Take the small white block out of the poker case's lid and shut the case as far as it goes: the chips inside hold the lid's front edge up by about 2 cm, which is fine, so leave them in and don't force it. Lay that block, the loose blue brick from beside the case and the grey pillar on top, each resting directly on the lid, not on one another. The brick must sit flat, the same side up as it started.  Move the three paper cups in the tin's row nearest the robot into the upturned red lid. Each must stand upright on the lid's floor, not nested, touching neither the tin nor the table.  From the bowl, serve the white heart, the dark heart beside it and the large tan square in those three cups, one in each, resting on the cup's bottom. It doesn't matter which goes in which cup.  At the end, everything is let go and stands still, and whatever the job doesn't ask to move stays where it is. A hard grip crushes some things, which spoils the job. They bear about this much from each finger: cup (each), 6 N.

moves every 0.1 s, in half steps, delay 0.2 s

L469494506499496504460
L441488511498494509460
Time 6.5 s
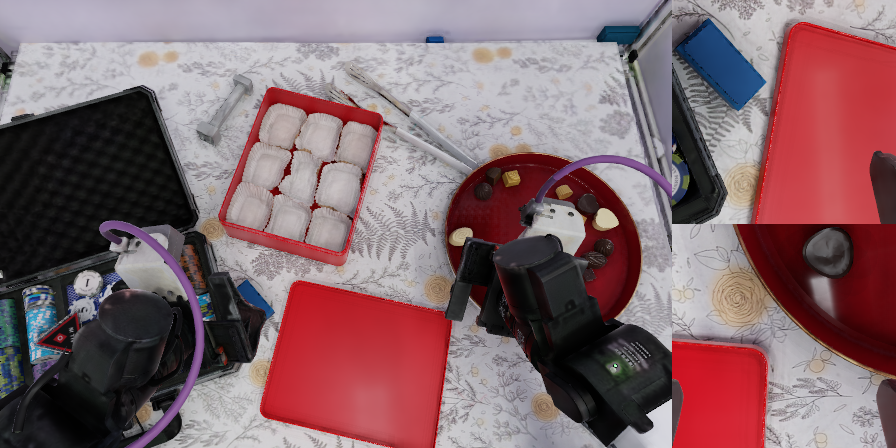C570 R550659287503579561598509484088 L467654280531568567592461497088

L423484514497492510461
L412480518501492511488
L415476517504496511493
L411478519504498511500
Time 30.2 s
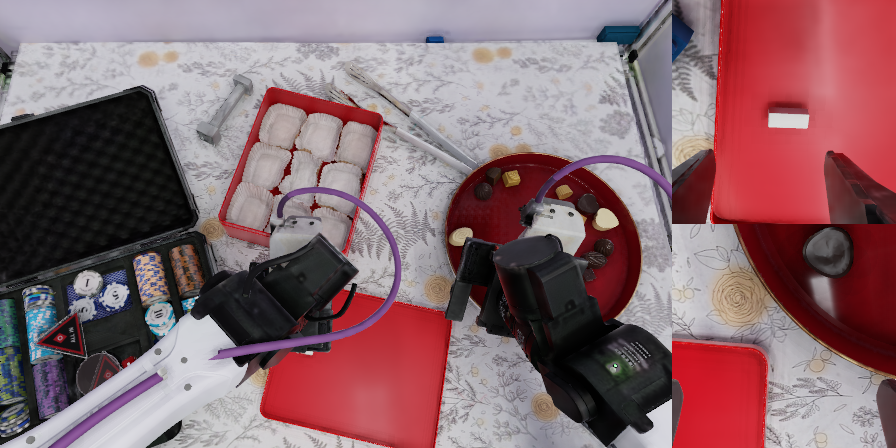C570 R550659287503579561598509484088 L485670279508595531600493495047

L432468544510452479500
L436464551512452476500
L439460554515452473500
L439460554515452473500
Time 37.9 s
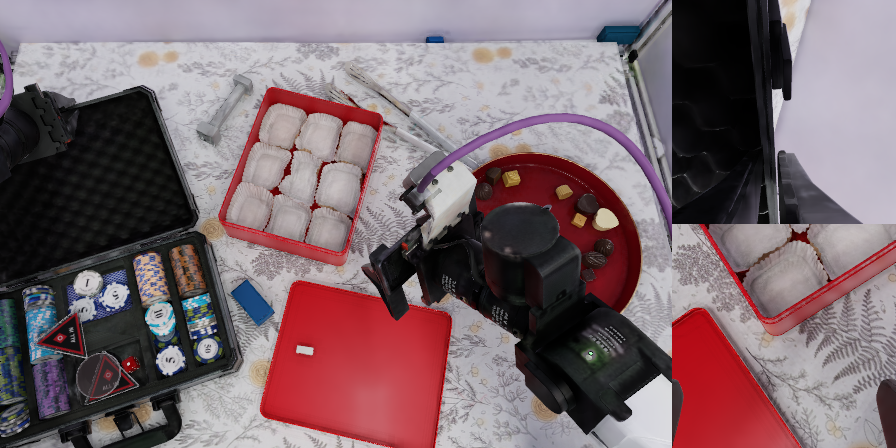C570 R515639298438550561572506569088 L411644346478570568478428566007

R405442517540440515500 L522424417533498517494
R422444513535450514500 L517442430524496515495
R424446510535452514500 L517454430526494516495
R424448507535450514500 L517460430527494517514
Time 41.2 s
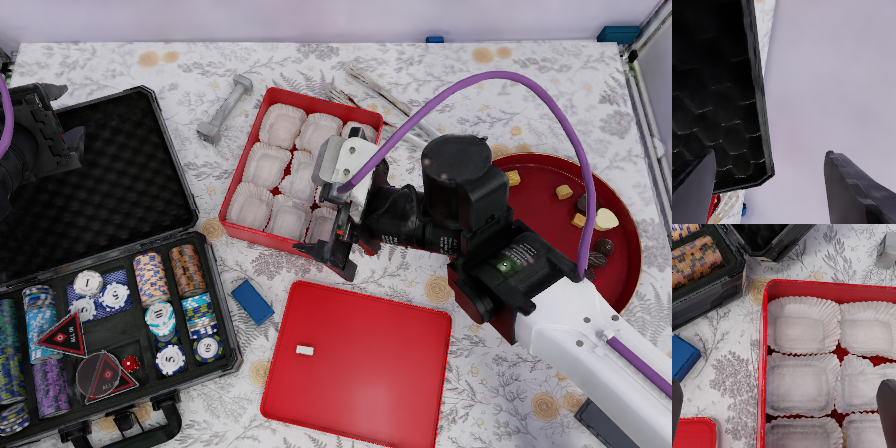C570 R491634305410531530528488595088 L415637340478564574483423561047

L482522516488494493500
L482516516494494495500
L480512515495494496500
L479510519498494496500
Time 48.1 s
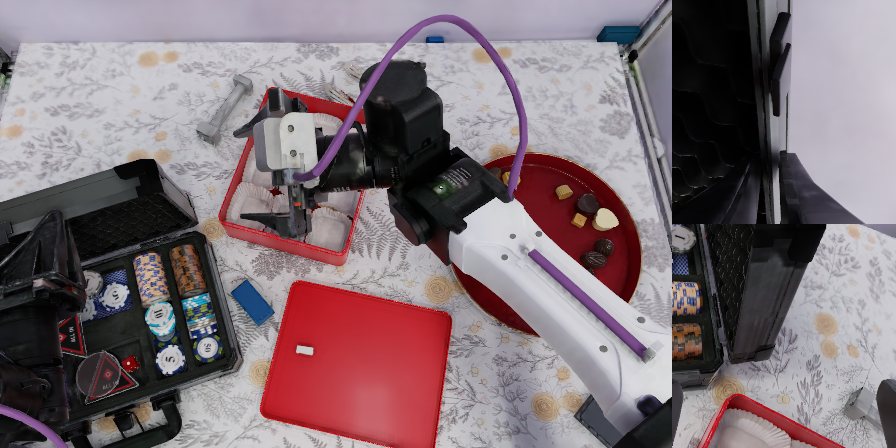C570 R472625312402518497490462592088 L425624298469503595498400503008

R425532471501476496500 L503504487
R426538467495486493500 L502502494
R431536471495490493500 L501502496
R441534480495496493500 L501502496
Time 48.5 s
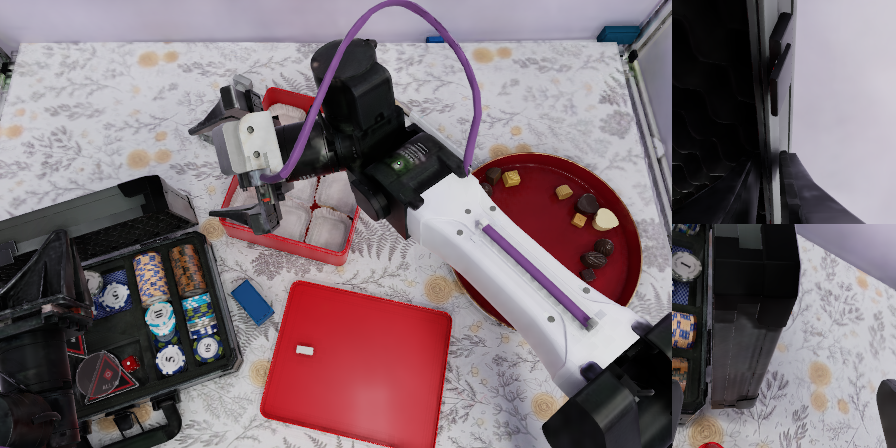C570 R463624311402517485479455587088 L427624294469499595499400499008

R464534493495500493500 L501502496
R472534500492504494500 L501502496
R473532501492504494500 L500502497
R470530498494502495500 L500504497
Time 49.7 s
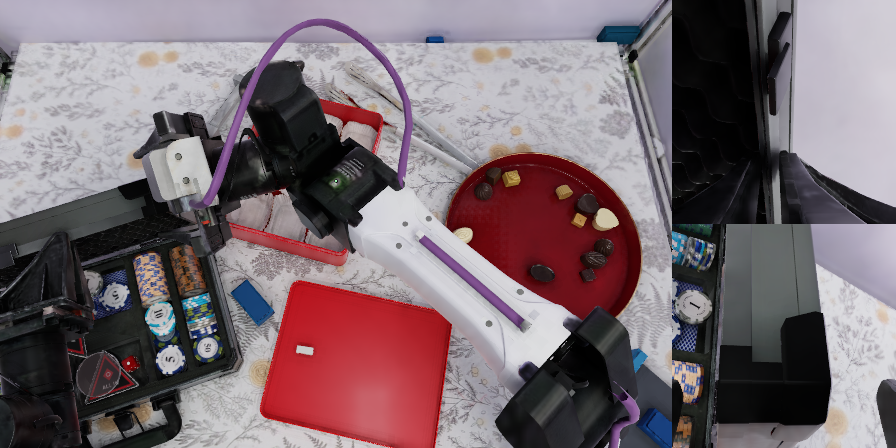C570 R448627306403518481475455586088 L427625294468500595500400499008

R489522501
R489522501
R487522500
R490520499
R493516499
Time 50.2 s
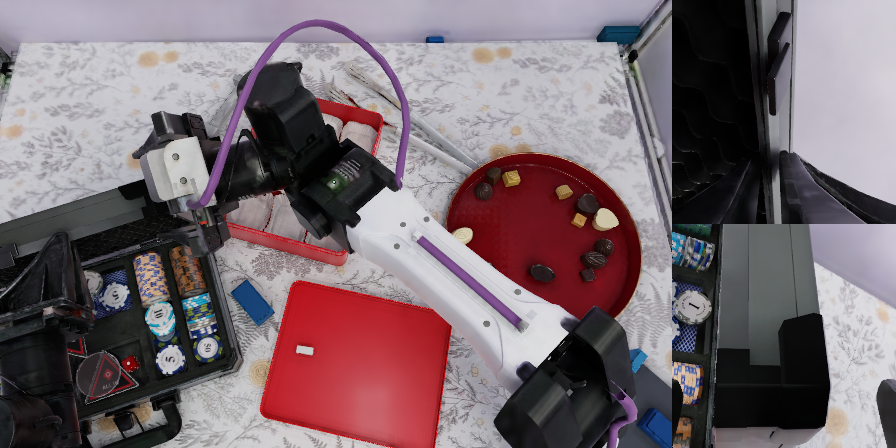C570 R448628306403518481475456586088 L427625294468500595500400499008

R497506500
hold
R502496501
hold
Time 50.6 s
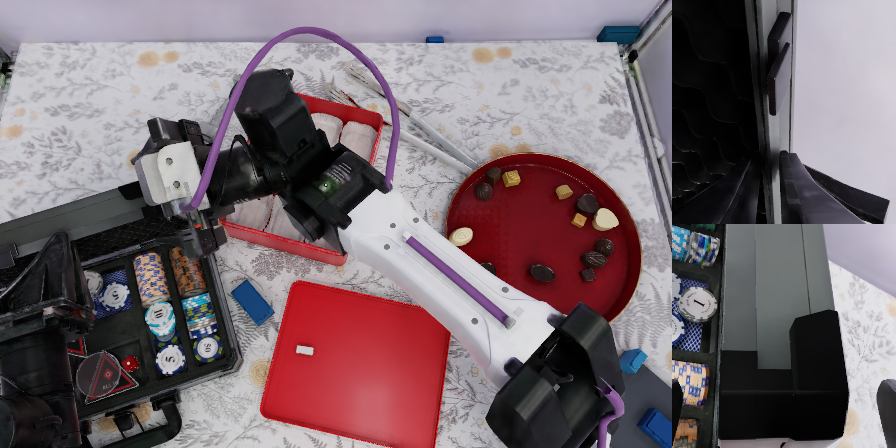C570 R446630306404519481475457587088 L427625294468500595500400499008

hold
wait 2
L499500502500500500535
L499500502500500500535
L502498501500500500530
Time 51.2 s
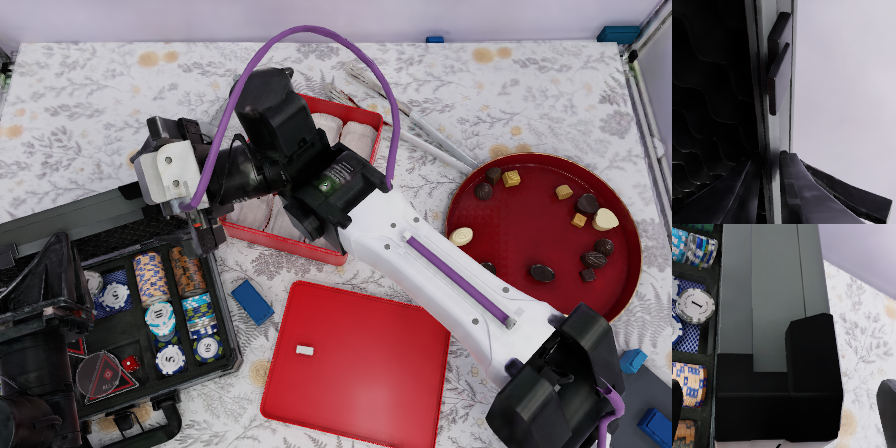C570 R446630306404519481475457587088 L427625294468500595500400500010

L507480504508504496500
L510472503512506495500
L512472505514506493500
L510470503514506493500
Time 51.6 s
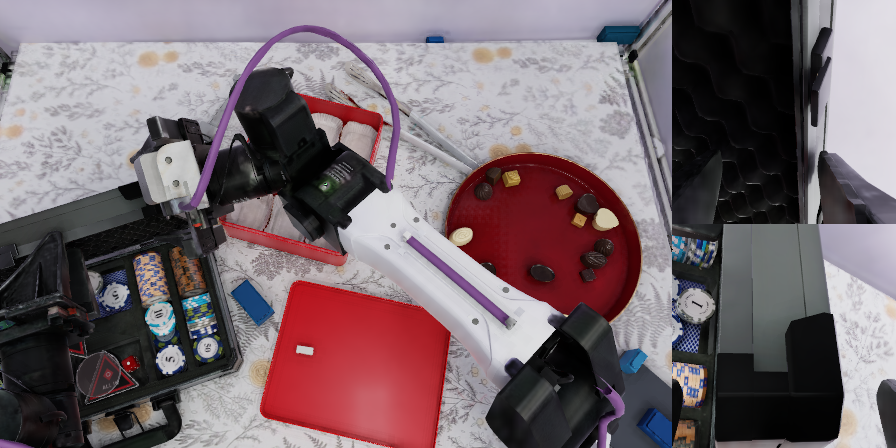C570 R446630306404519481475457587088 L425628293465504594503400506042

L509474502511506493500
L509480502508506494500
L515478473504504495500
L521470447500502497500
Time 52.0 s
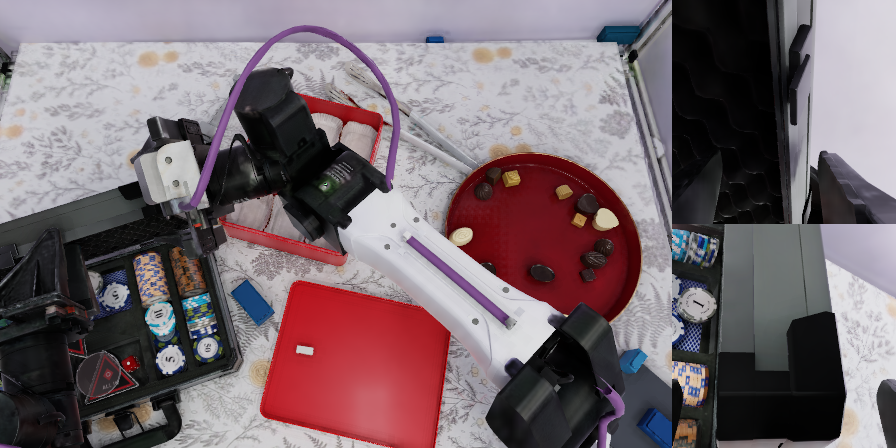C570 R446630306404519481475458587088 L426626294466501594502400502042

L524470431
L514452439482498506500
L496448461466492513500
L490466478457490517500
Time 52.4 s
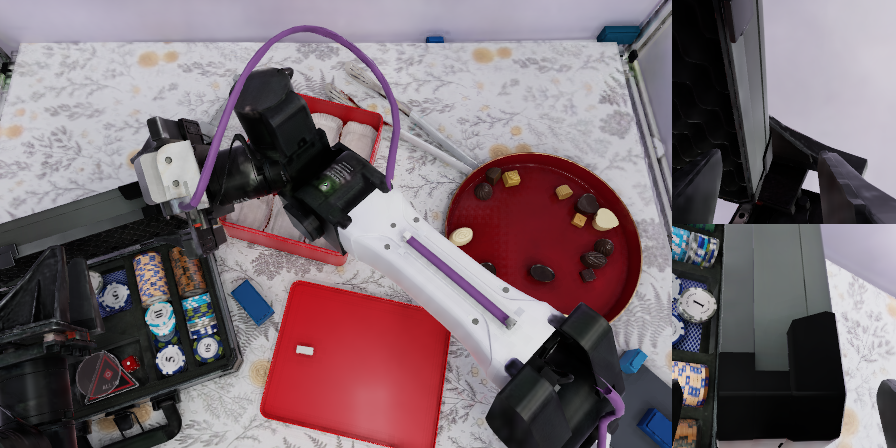C570 R446630306404519481475458587088 L431619286473497596499400496042

R507504480512498502500 L490490484452494523500
R512508463523500504500 L497524487446500530500
R522518443536500507500 L499536492444506539500
R523500428551500511500 L499534492450514541500
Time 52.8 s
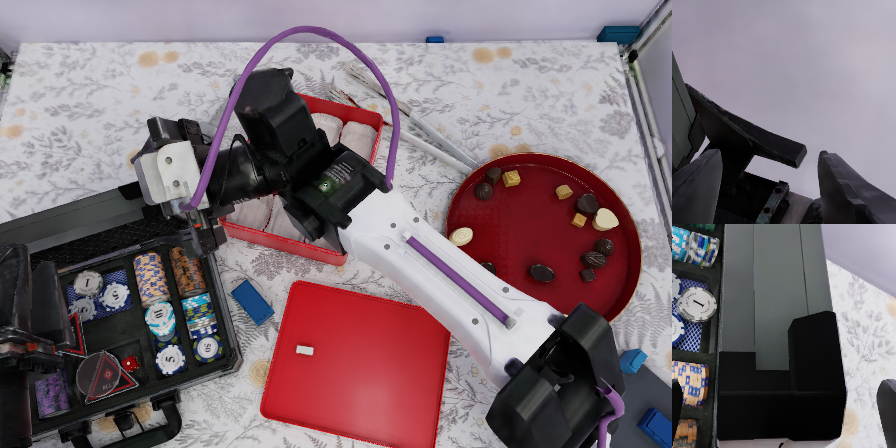C570 R447632305404520481474458587088 L431607283471505596502400506042

R521476421566498518500 L501536490452520545500
R519470422573498522500 L497536487453522547500
R519482430576500522500 L503530490456526547500
R520496439576502522500 L506528490457528545500
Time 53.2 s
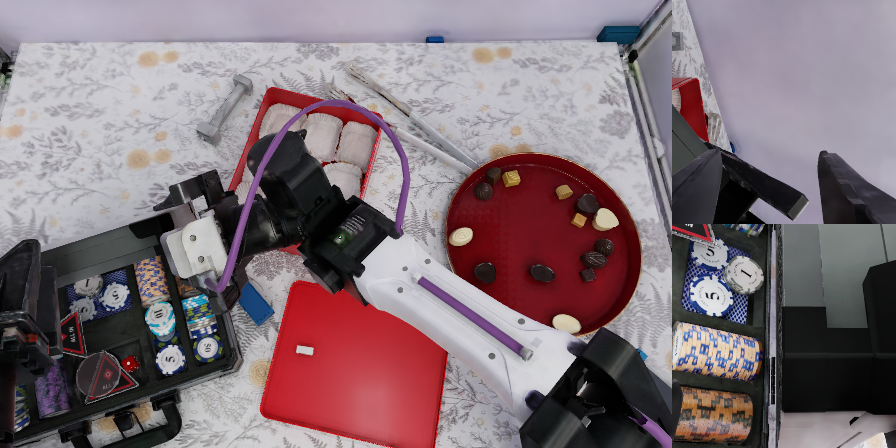C570 R451641294404524483472447580088 L432608284474520595518405525042

R518508444577502520500 L505528488457530545500
R516498453579502524500 L505526488457530545500
R513490459582502527500 L504524485457530545500
R512486463583502528500 L504524485459530546500
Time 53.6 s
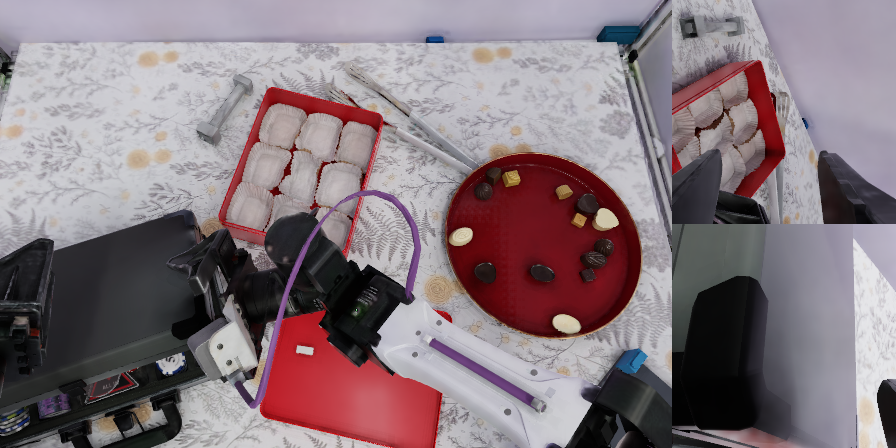C570 R455651281405527486470429564088 L432609284480531593537415537042

R510484466582502530500 L501526483460528545500
R507482470581502528500 L498524483460528545500
R502478478575502529500 L496522483461528543500
R503492481569502524500 L494520482461528543500
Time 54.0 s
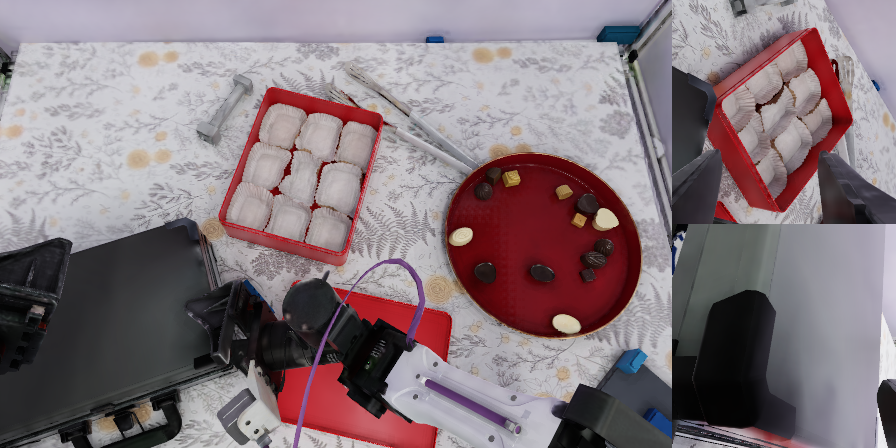C570 R458662273405529491470414540088 L434611285485543589557430543042

R512510489557502516500 L511544478464528537500
R519526493548502511500 L527564473466528531500
R520520498535502508500 L530564470474524522500
R536504507525502508500 L543568471472526521500
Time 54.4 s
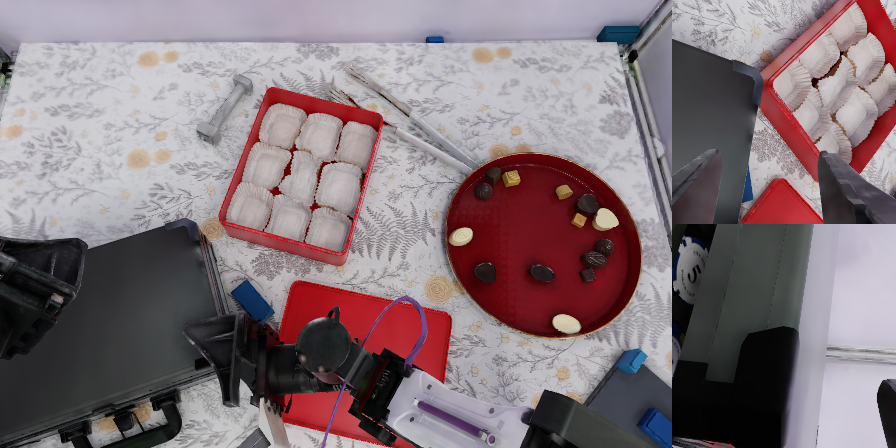C570 R459662269403522496478404514088 L435614286488554583572447545042

R554504514515502504500 L549574473469526521500
R557504513512502502500 L545566475472524521500
R574498523506504499500 L540566474472522521500
R587492523 L532562474473520519500
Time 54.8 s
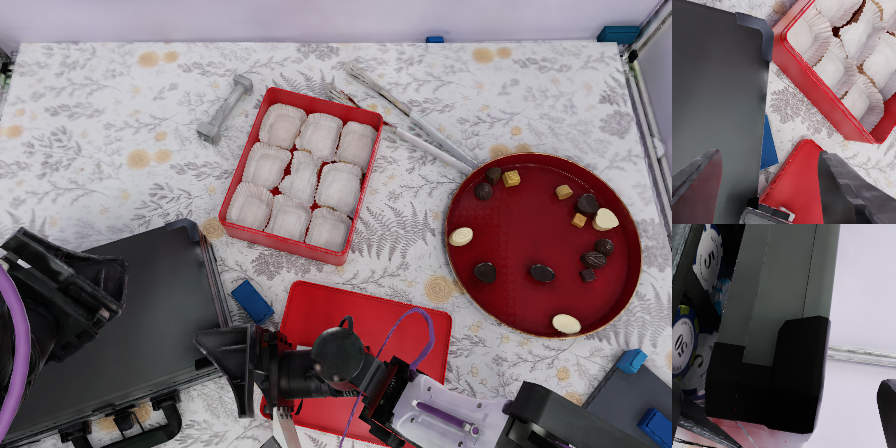C570 R462664269402518497481402503088 L444621284495561579581456539042

R600486524 L536560473475522521500
R575476513 L528552476477518518500
R573474506503498503500 L529552475476518519500
R578482497499500502500 L529554475476520519500
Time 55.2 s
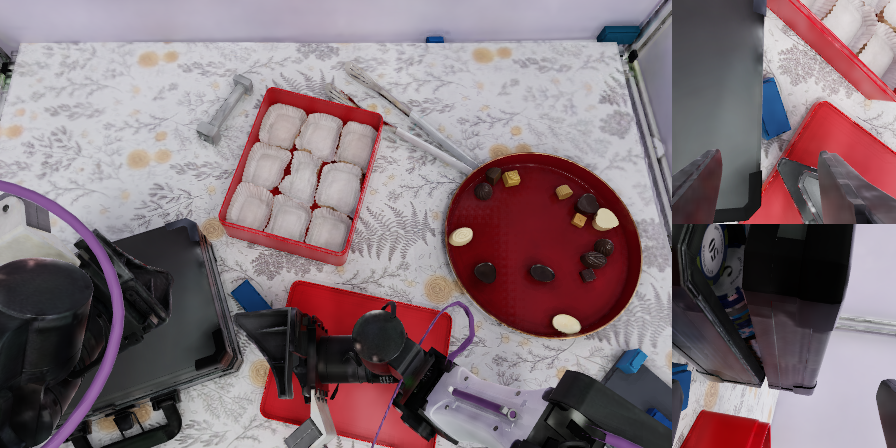C570 R474664275402520502480402504088 L451628283500568573587464534042

R593490497493502499500 L539558472473524519500
R578488500494504501500 L527546473477520518500
R575488498490508499500 L527544473479520516500
R579494490486510498500 L529542475480520517500
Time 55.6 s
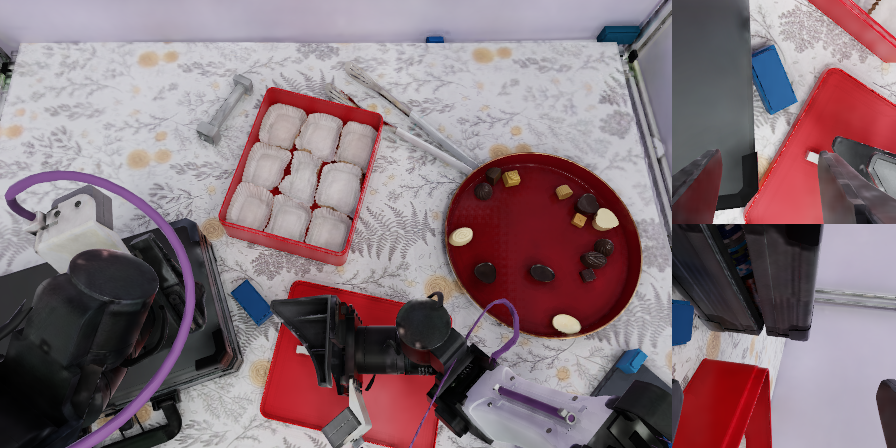C570 R485661278402519504481402506088 L458635282502575566591472529042

R596500489477516496500 L537546474477524518500
R580502494478516498500 L531538476480520517500
R579504493476516498500 L529534478482520516500
R580514491473516495500 L534526479483522514500
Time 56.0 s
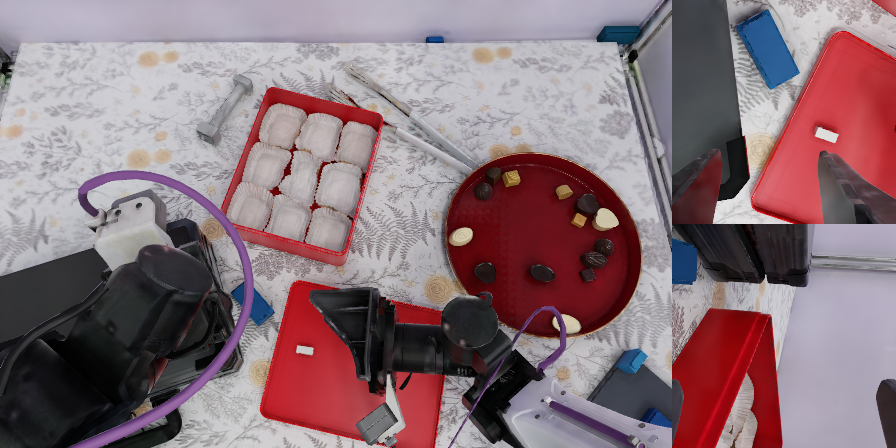C570 R497658279402519511482402511088 L464642280504581559595479523042

R599518491468520494500 L541530479480526515500
R577516489473516495500 L532526480483522514500
R575520485470514496500 L531528479482522516500
R578530482465514495500 L532528477482522516500
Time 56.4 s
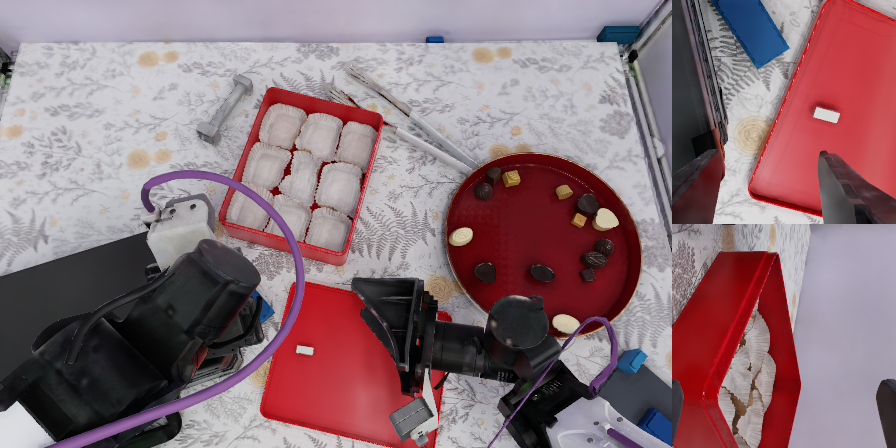C570 R507656281404520519483403519088 L470647279506585553597483516042

R597534484463518495500 L542530478480526515500
R576530480469514497500 L529526478483522514500
R572534477466512497500 L526528475482522516500
R573538475464512496500 L528528476482524516500
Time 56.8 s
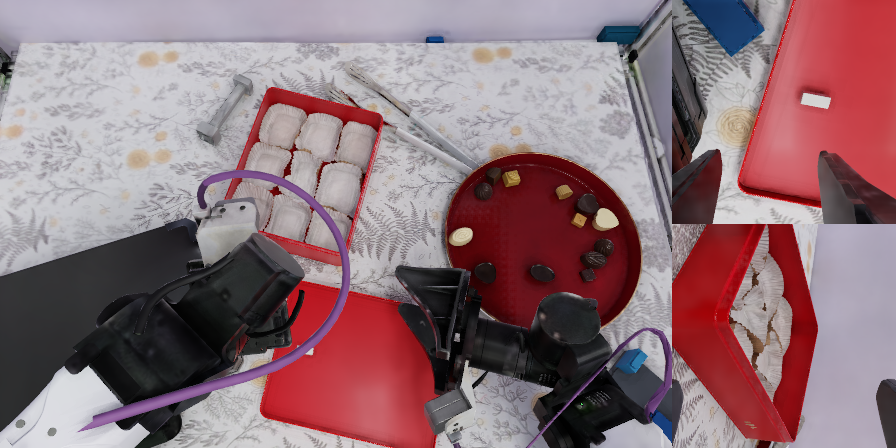C570 R521653284407522529486405530088 L477654278507590544599489507042

R588534479461516496500 L535532477479526516500
R568522481471512497500 L525530476482522516500
R561514483473510498500 L521540475482522516500
R564514483470512498500 L519546474482524516500
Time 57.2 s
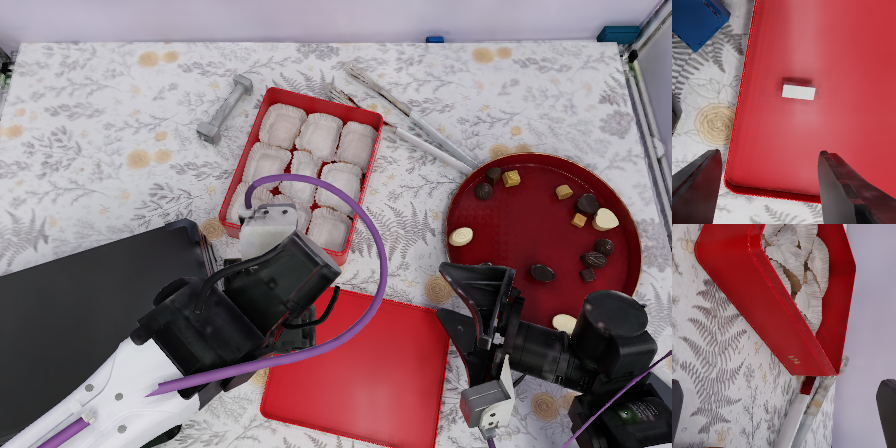C570 R534655284411528537490411544088 L484660277507593536600493498042

R567512486472514500500 L521546478483522514500
R554510485472516500500 L520562480485518511500
R534512479470514501500 L516570484492512506500
R524512478469514503500 L512574489497508503500
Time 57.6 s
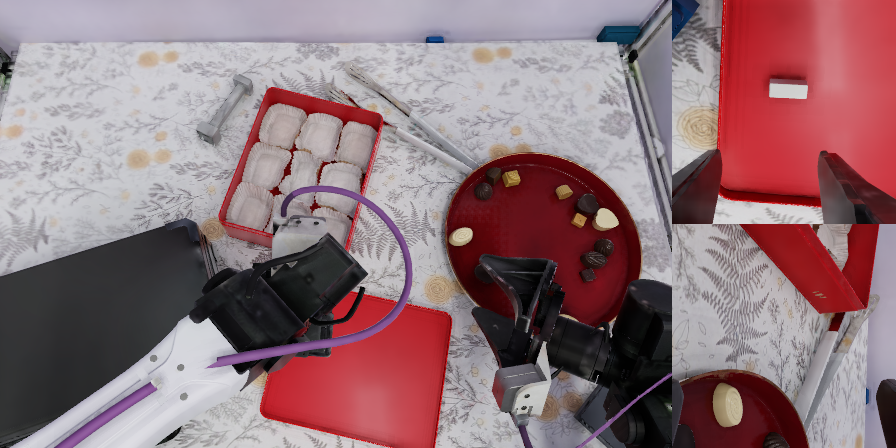C570 R546655286416534543494417555088 L487668275504596527600498490042

R518510484477512502500 L503562484498506506500
R530510492472522500500 L499540486498506506500
R541514495466530497500 L499514489499506507500
R551510498463536498500 L495504488499504507500
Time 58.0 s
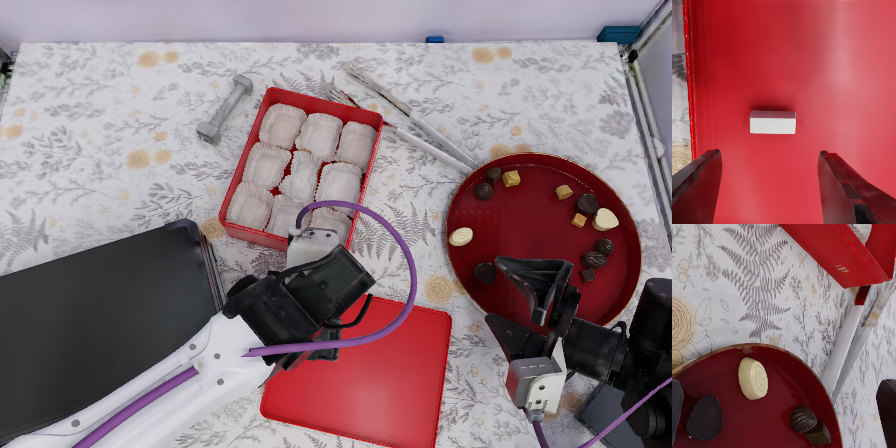C570 R549655285419538544498423563088 L490678275505597526599498488042

R551510498463536498500 L490504484498504509500
R544516495464534499500 L487504484498504509500
R530518492472524500500 L486504486498504509500
R525518492474520499500 L483504489498502509500
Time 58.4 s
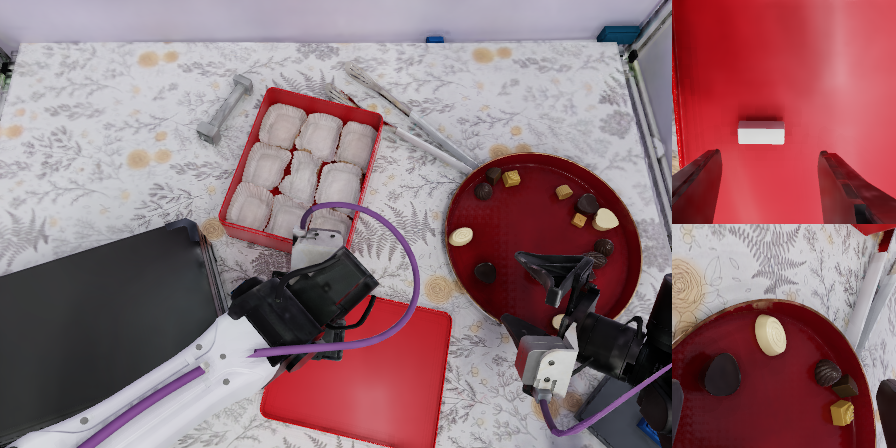C570 R555654286426546549506431572088 L491678275506596526599497487042

R525516492477518499500 L484504492496502507500
R525512495477520499500 L484502494498500506500
R527512496479520500500 L490502497
R527514496479520500500 L493500499
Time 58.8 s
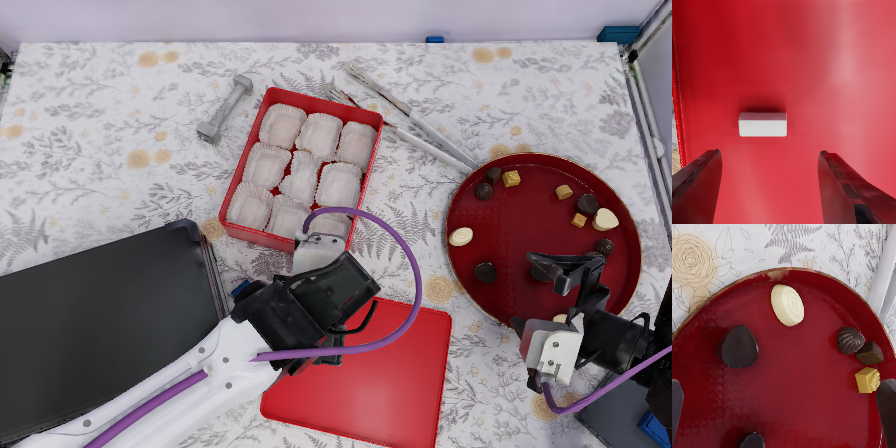C570 R558655286431551551512438578088 L490679274505597525599499486042

R524514496482518500500
R518514494484512500500 L500498503
R511512493489508501500 L502498504
R508510494492506501500 L503498503
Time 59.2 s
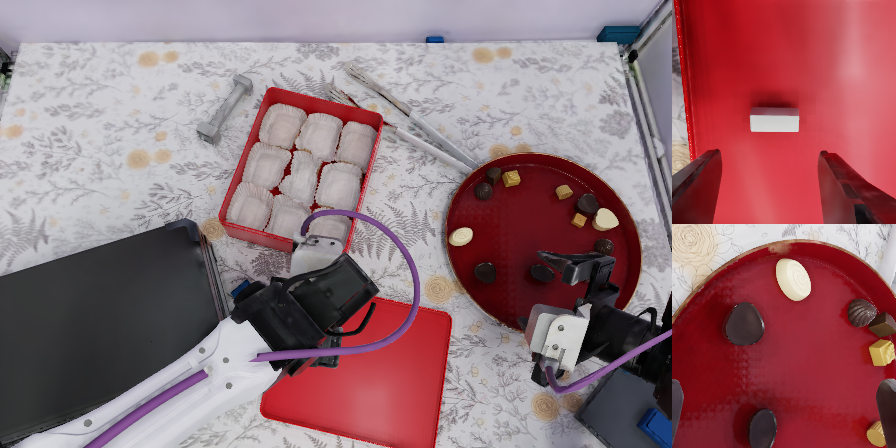C570 R561655286435555553517443581088 L489679273503597524599500486042

R505510494493506499500 L503498503
R505508494494504501500 L503498503
R504508495494504501500 L503498503
R501506496 L503498503
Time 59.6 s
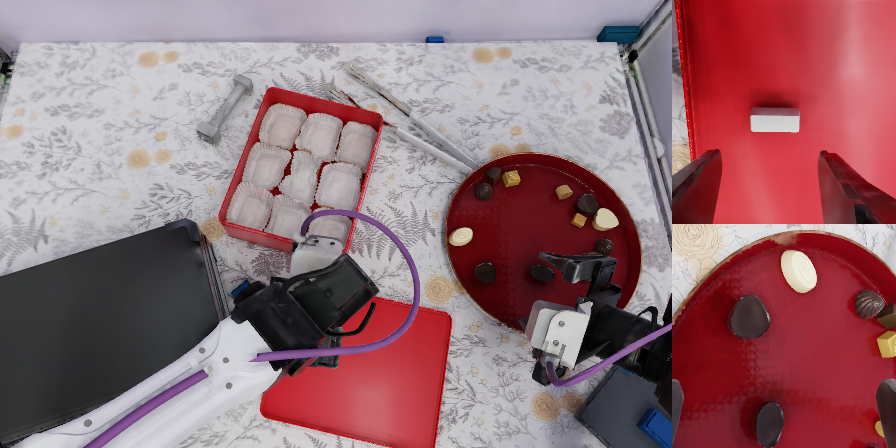C570 R562656286436556552519445582088 L489679273503597525599500486042

R500504497 L503498503
L503498503
L503498503
L503498503
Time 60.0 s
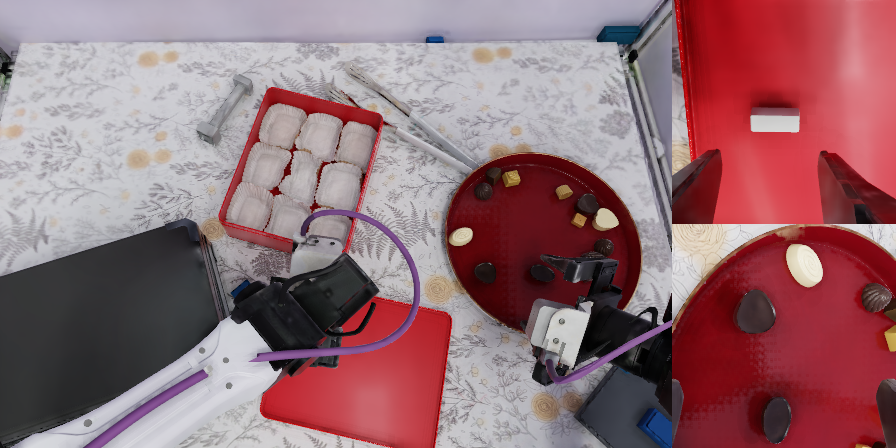C570 R562656286437557552520447582088 L489679273503597525599500486042

L503498503
L503498503
L504498501
L504498501
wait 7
L500508497500502500500
L501518493
L498518493
L495526491
L493530489
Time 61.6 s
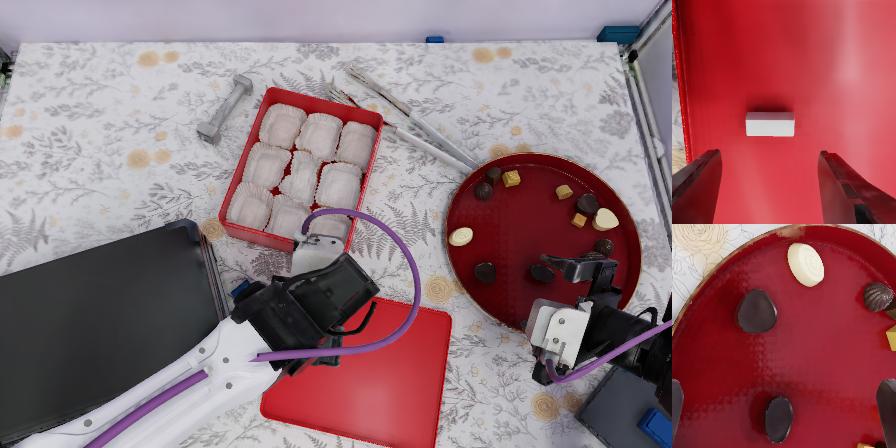C570 R562657286437557552520447582088 L490679274504597526599499486042

L493532489
L493534489
L493536489
L492540488496502505500
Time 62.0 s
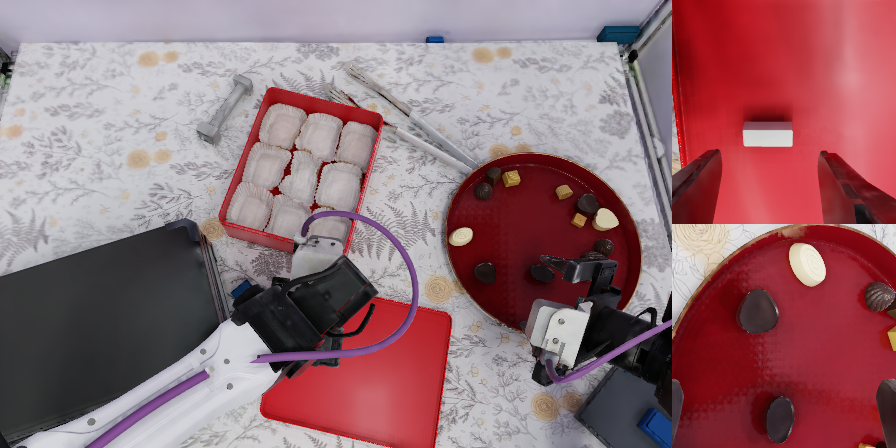C570 R562657286437557552520447583088 L490681274505596526599499486042

L492538488496502505500
L492534488495502506500
L492526488495502506500
L492524488495502506500
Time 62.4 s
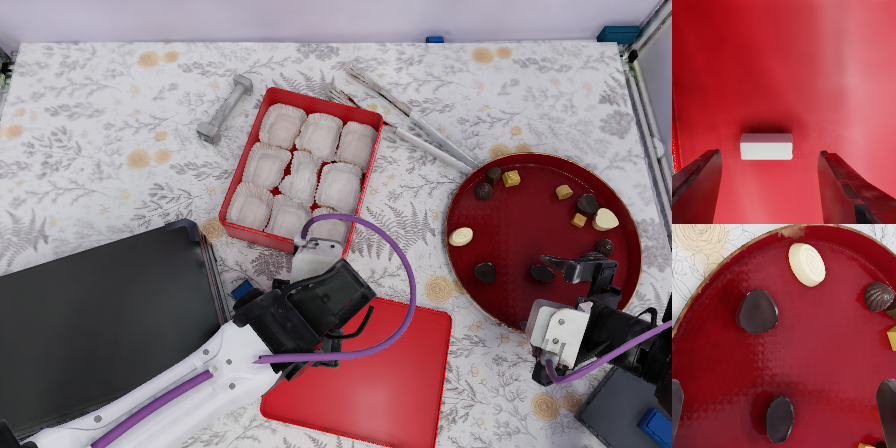C570 R562657286437557552520447582088 L490683274506596527599498486042

L492522488496502505500
L492520488496502505500
L492520488496502505500
L494514492
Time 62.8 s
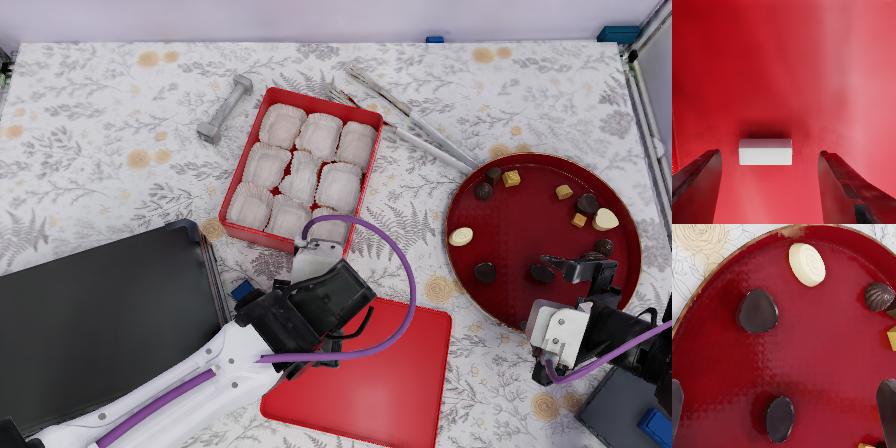C570 R562657286437557552520447582088 L490684274506596527599498486042

L495506496
hold
hold
hold
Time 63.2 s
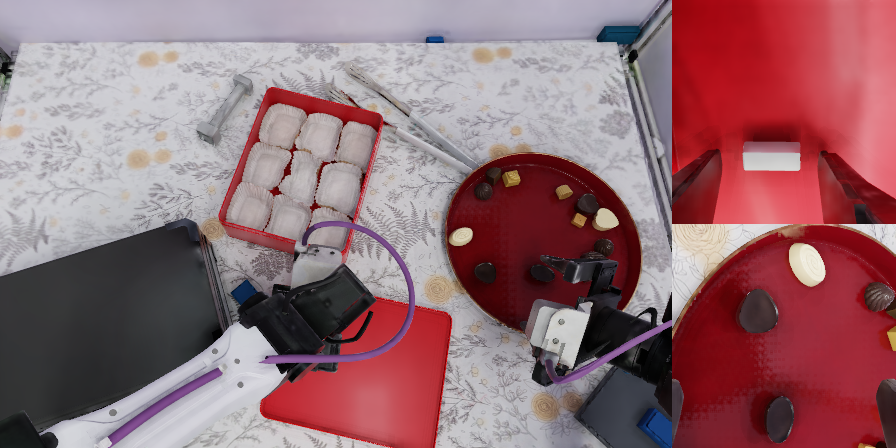C570 R562657286437557552520447582088 L489687272504597525599500485042

L500498500500500500472
L500498500500500500472
L500498500500500500480
L500498500500500500491
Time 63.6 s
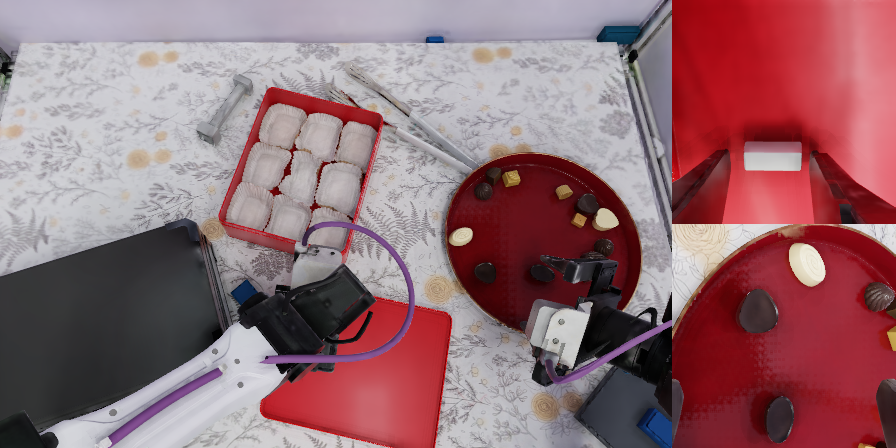C570 R562657286437557552520447582088 L489687272504597525599500485029

L500498500500500500491
L500498500500500500492
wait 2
L500476500
L500454500
L499412502
L501372506
L490346515
